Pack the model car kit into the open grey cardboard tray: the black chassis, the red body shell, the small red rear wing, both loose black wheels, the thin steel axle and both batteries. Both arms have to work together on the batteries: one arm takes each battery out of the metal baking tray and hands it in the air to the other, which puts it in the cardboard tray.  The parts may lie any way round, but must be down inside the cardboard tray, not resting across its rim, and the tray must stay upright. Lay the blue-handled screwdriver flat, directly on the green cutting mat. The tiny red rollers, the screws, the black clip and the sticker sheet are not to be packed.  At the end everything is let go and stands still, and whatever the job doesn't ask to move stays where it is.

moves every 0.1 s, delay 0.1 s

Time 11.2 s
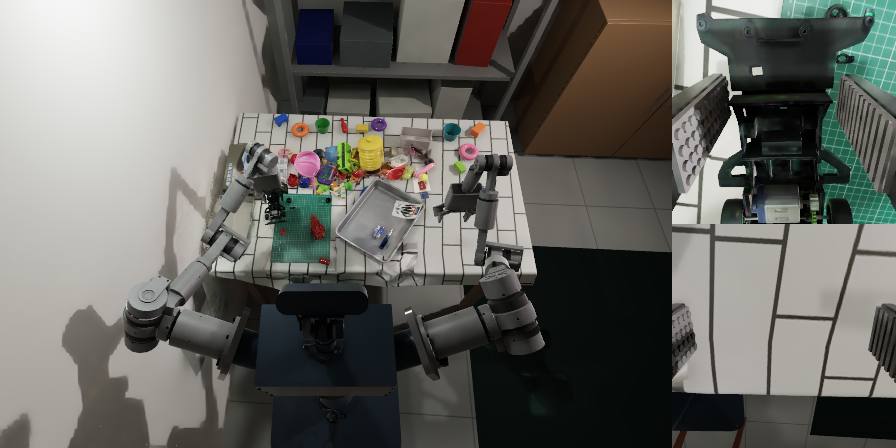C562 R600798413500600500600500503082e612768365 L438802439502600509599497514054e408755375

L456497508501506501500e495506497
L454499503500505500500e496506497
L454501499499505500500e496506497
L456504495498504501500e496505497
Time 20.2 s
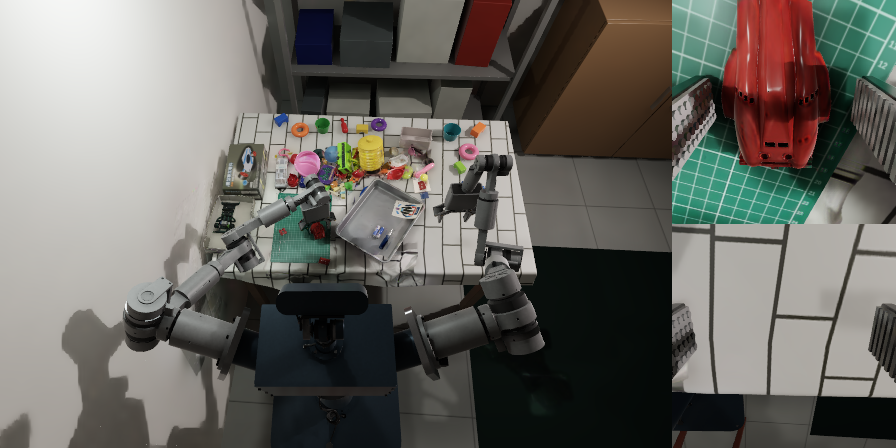C562 R600798413500600500600500503082e612768365 L481826419501600501594499533067e424753372

L500500500500500500486e498496504
L498500501500500501486
L500500500500500500486
L500500500500500500486
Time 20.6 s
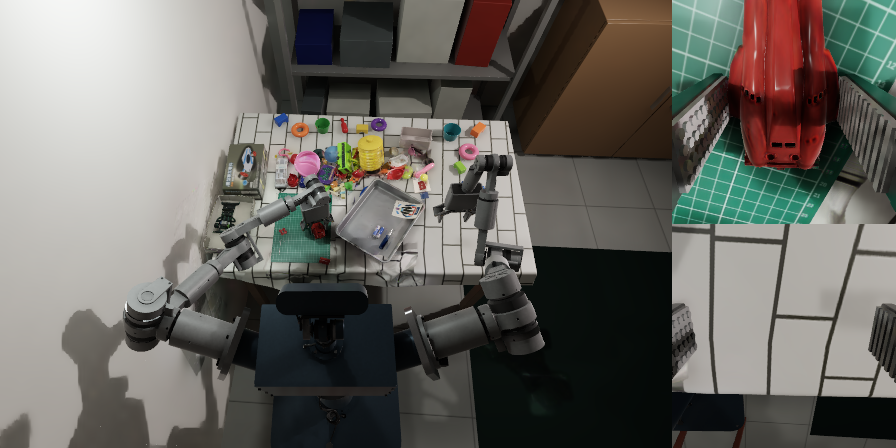C562 R600798413500600500600500503082e612768365 L480827419500600501594499533054e424752373

L499500500500500500493
L501500500500500500493
L500494500500500500493
L499488500
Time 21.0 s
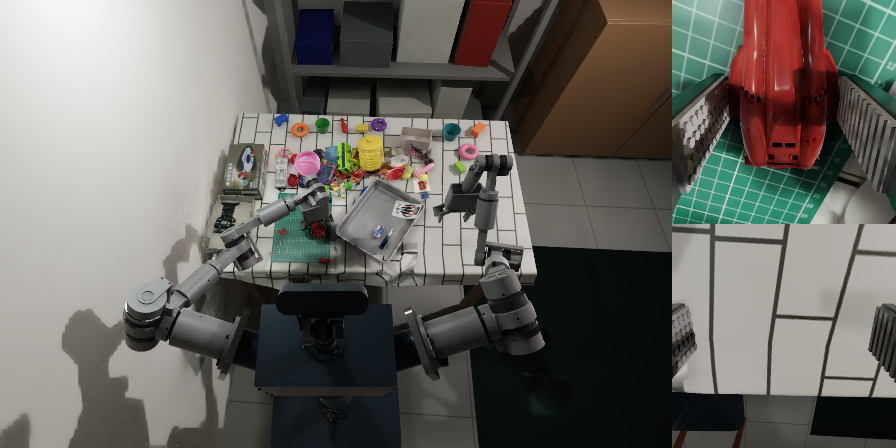C562 R600798413500600500600500503082e612768365 L480826419500600501594499533053e424752373

L501486500
L501486501e496488510
L500486501e494486511
L498486503
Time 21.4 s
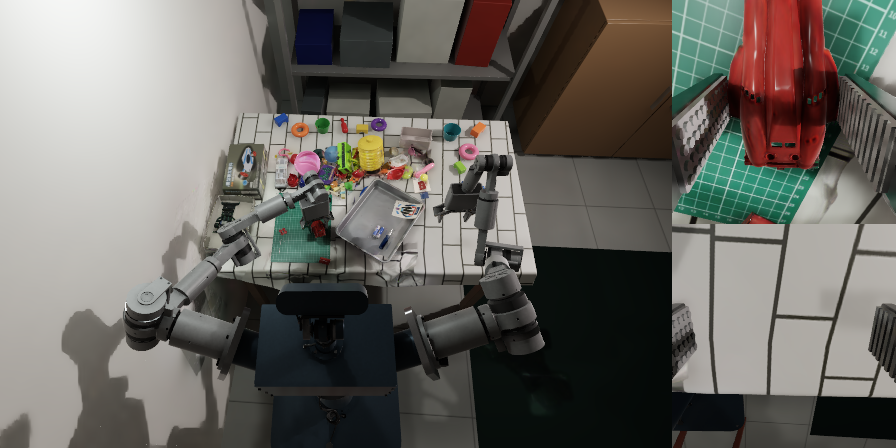C562 R600798413500600500600500503082e612768365 L481821418501600500594499533053e422750376

L500492501
L500498500
Le499496503
Le499495503
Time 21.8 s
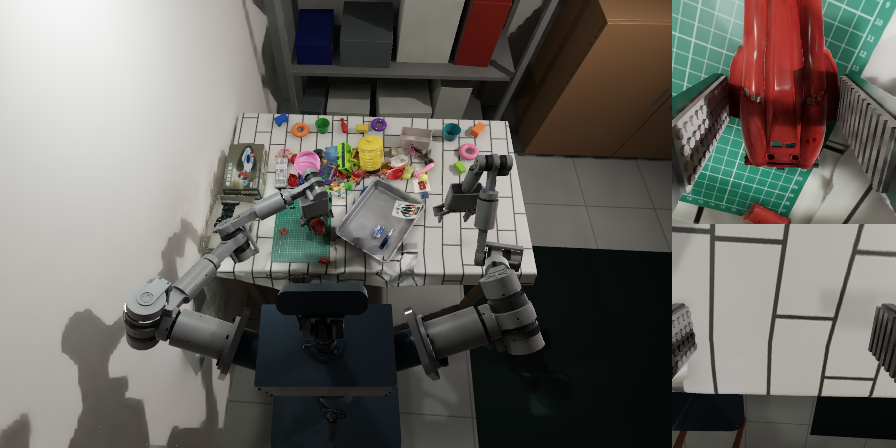C562 R600798413500600500600500503082e612768365 L480818419501600501594499533053e421748377

hold
hold
hold
hold
